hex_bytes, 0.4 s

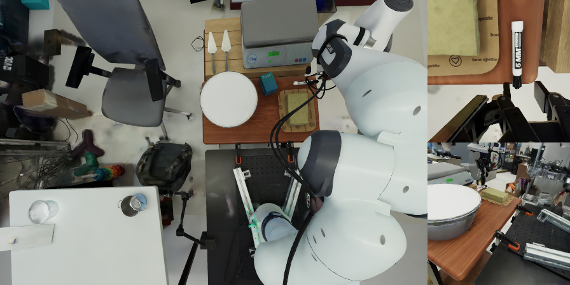R 431 739 372, 2 100 -1, -4 1 100, 34. Camera 844, -8 99 8, 100 8 0

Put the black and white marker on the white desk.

7FC7FB8047FD7F87F89B1
